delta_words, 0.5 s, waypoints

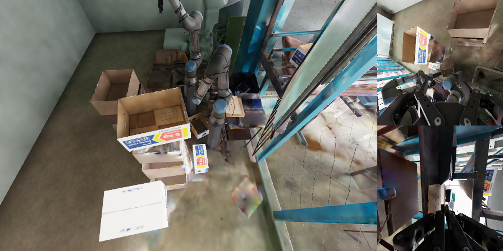R 324 1233 1079, 95 30 6, 30 -95 2, 5. L -258 603 1516, -1 85 -53, -26 51 82, 88. Camera 1300, -3 85 52, 100 4 0

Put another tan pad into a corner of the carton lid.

R left 112 up 131 away 76 tipaway 25 cw 12 tipleft 6 close 5 L right 0 open 1
